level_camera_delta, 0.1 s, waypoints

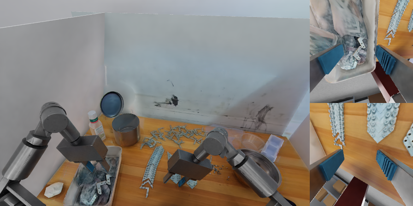R 83 634 306, -43 90 -6, 90 43 -3, 64. L -219 561 321, 25 97 -3, 96 -25 -12, 63. Base. Camera 691, 0 59 81, 100 -1 0

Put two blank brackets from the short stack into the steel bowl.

R590507533505510450501 L500500500499500499501 B500499500
